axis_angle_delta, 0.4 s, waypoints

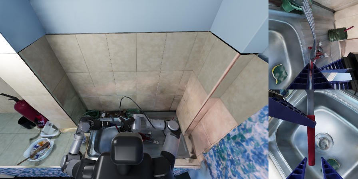R 348 84 153, 20 59 -78, 69 -65 -31, 27. L 393 129 170, 32 -80 -51, -17 -57 80, 6. Camera -111 -69 1156, 70 1 -71, 0 -100 -2

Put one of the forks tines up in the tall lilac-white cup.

right position: 0.1 -11.5 -1.7; rotation: -0.86 -0.01 0.51 24.3
left position: -2.1 11.0 3.1; rotation: 0.72 -0.69 0.08 18.5; gripper: 0.0
